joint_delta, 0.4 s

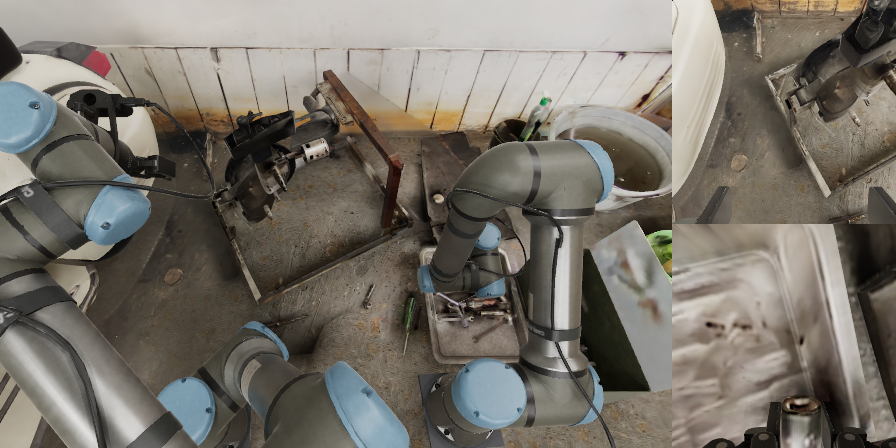R joints -91 -139 -133 18 84 -73, 472 -449 24, 29 -10 -95, 90 -31 30, 28. L joints -46 -53 -109 -85 72 42, 377 335 630, 51 1 -86, -3 -100 -3, 88. Camera -116 3 1162, 56 -3 -83, -6 -100 -1

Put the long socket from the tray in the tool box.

R379528526442727317472
